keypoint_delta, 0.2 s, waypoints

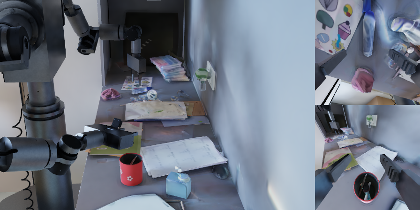R -101 613 1166, 50 30 81, 85 -1 -52, 50. L -120 744 2034, -1 100 -1, 50 0 -86, 78. Camera 818, 0 40 92, 100 0 0

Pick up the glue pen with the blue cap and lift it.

R500500500504500498496500502 L499505499481500530518500470
